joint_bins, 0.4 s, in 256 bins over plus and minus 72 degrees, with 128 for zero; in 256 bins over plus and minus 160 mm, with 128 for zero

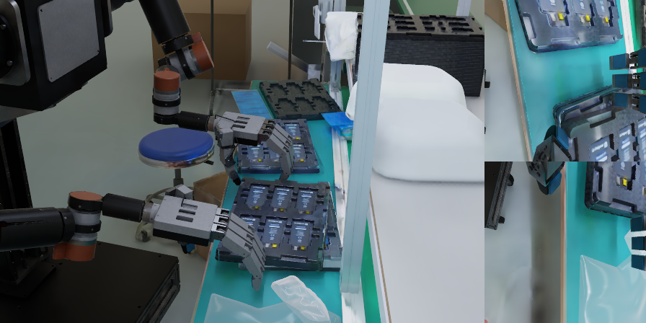R joints 128 -76 9 71 -52 -50 -72, 572 -223 52, -7 4 -100, -92 38 8, 133, tips -102 -35 149, -157 -191 133, -129 -212 130, -100 -230 127. L joints -116 -96 -22 77 64 -71 95, 563 149 54, 5 0 -100, 82 57 4, 94, tips -102 48 144, -128 160 144, -100 178 142, -68 186 140. Torso joints 510. Base. Camera 982 -1247 872, -27 84 -47, 95 31 0

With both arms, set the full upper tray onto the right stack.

128 126 127 126 128 127 128 241 128 128 128 128 128 128 128 128 128 128 128 128 128 125 127 125 129 129 128 159 128 128 128 128 128 128 130 124 128 130 125 128 128 128 128 128
